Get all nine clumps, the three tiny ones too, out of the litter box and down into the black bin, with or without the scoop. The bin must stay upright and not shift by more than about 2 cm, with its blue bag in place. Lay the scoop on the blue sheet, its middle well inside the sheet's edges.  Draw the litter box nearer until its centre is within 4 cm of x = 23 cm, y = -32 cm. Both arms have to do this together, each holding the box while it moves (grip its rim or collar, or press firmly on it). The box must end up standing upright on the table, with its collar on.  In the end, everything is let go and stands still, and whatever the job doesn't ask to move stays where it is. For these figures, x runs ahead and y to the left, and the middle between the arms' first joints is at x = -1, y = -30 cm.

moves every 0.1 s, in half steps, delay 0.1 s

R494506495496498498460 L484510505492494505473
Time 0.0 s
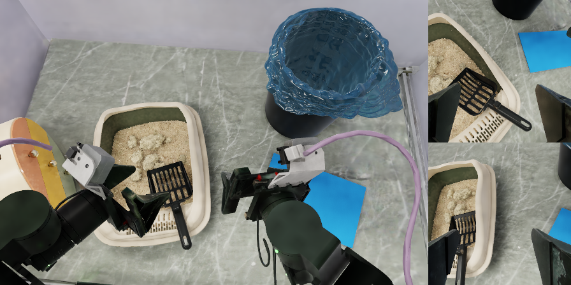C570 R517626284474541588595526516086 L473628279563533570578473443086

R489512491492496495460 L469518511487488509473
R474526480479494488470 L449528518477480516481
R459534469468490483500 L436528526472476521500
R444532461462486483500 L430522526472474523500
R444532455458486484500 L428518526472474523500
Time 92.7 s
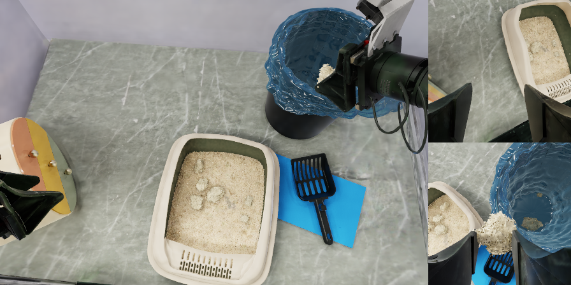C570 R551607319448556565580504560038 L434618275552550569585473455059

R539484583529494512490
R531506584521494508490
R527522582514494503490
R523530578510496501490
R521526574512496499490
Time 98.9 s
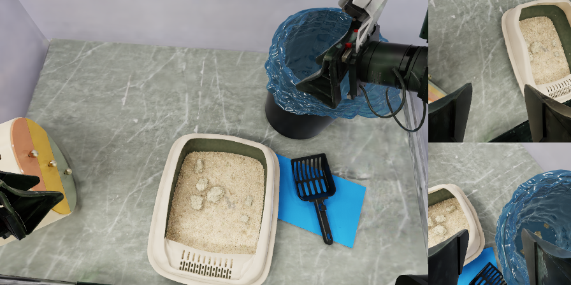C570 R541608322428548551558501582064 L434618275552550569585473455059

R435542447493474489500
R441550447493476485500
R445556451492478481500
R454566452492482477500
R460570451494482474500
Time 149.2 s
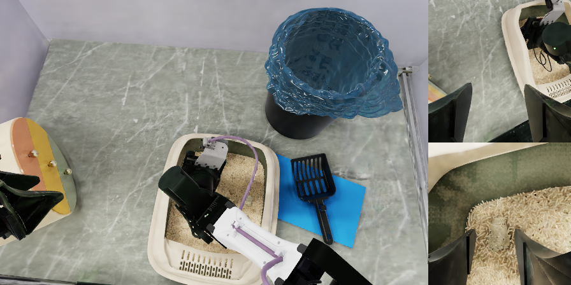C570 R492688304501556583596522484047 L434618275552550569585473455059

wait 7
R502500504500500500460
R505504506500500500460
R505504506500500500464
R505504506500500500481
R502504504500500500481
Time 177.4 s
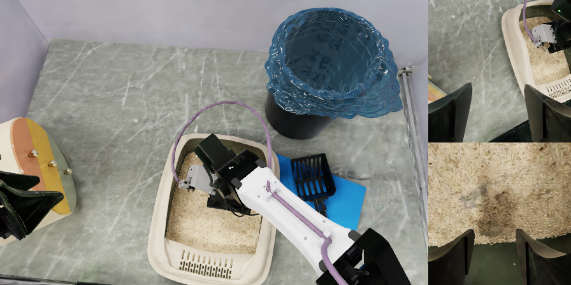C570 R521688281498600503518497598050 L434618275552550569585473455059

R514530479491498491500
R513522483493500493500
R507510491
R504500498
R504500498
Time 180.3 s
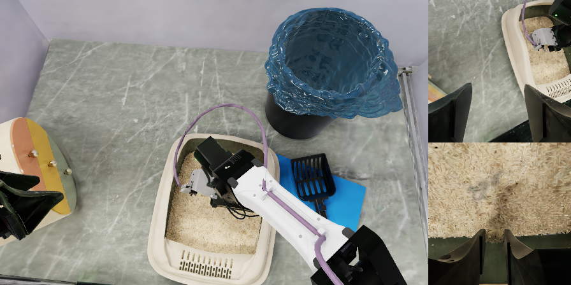C570 R523686279505600498518501598023 L434618275552550569585473455059

R505354506505502508490
R510366501508506519490
R518378500509512529490
R521366512512518543490
R514346527521522552490
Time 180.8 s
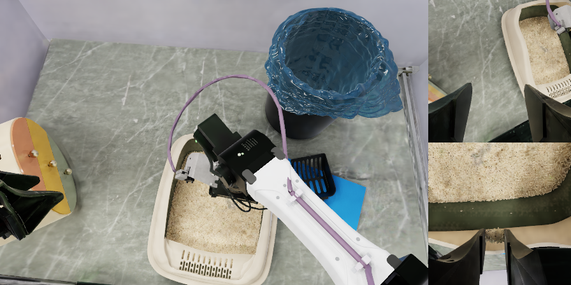C570 R523664281497600502521499598023 L434618275552550569585473455059

R507336534525522558490
R501340530525520558490
R500346526523520558490
R500350526521520558490
R504352528521520560490
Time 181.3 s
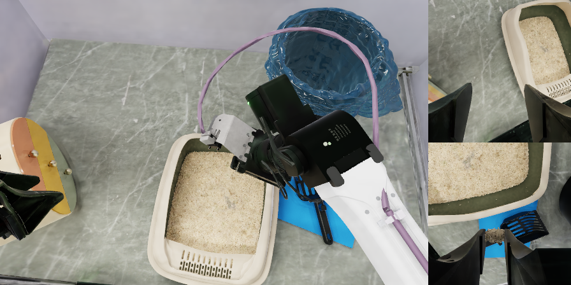C570 R527640287470594516535495593023 L434618275552550569585473455059

R504350528523520560490
R511356531523520562490
R513360535525520562490
R520370544527518558490
R523376556531518554490
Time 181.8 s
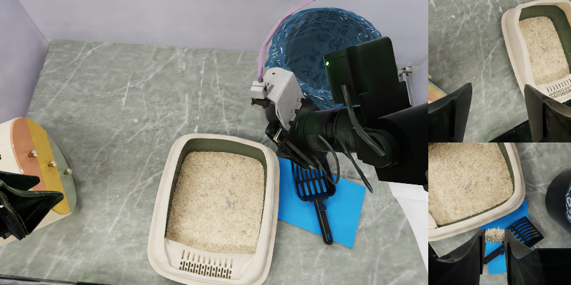C570 R532622294449580530551500586023 L434618275552550569585473455059

R524388564532514545490
R524398566533510537490
R528412568531508531490
R528430572528508526490
R535450577524508524490
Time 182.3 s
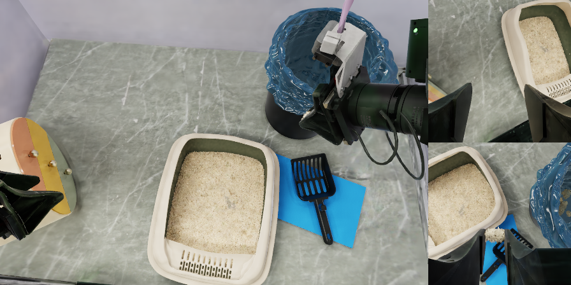C570 R540609303439565545561502579023 L434618275552550569585473455059

R537460579524508522490
R539458579526506520490
R541454579528506520490
R539454581528506520490
R539458581530508519490
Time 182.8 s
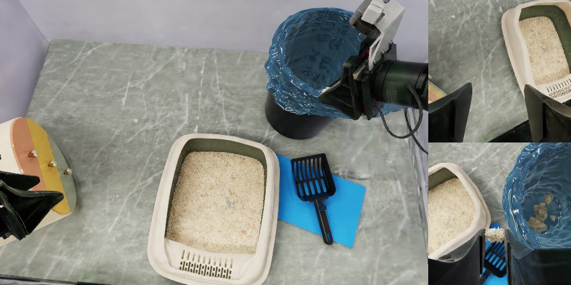C570 R550609315438558553567504574023 L434618275552550569585473455059

R537464583530508519490
R533470583530508519490
R530488586523508514490
R526506588515508509490
R522520586510508505490
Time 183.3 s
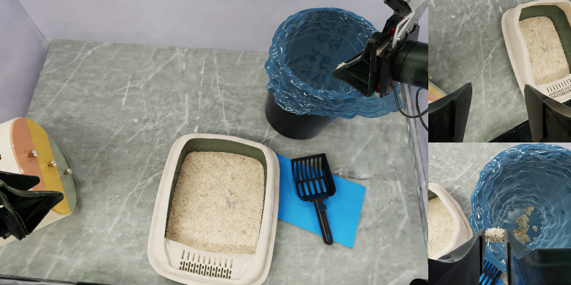C570 R557609326439549562572503569023 L434618275552550569585473455059

R519518583510508501490
R519506575514510499490
R518492567518510496490
R515486559520510496490
R510476547520508498490
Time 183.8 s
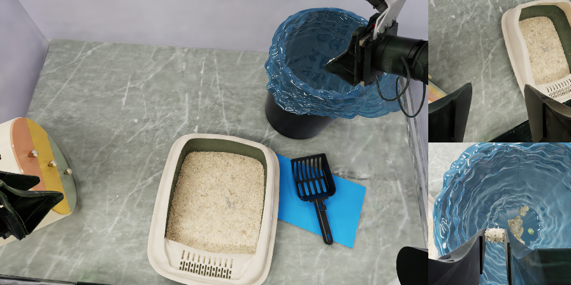C570 R559621337441552562575507566023 L434618275552550569585473455059

R510476545520506498490
R510480543518506498490
R508486541514506499490
R508488541514506499490
R507484540514506499490
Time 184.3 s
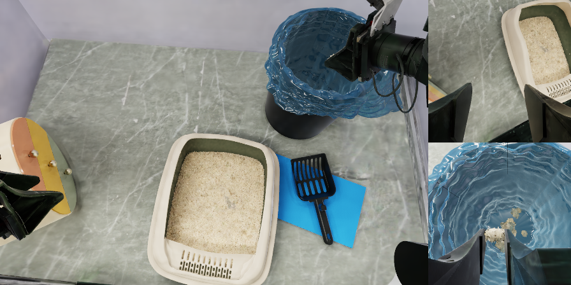C570 R561624341444552564577505563023 L434618275552550569585473455059

R505478540516504499490
R503474538518504498490
R501470536518502500490
R501466530518502500490
R500466528516502501490
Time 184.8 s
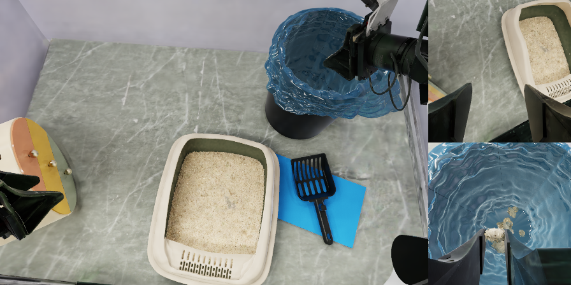C570 R562626343446554565578505562023 L434618275552550569585473455059

R500466526516502501490
R500466526516502501490
R498464524516500501490
R498466522516500501490
R499474514512500499490
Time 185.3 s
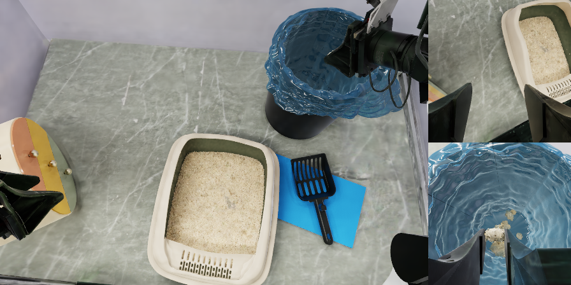C570 R562625345446551567579503561023 L434618275552550569585473455059

R499488506506500499490
R498496500
hold
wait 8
R500500498500500500528
R500500498500500500528
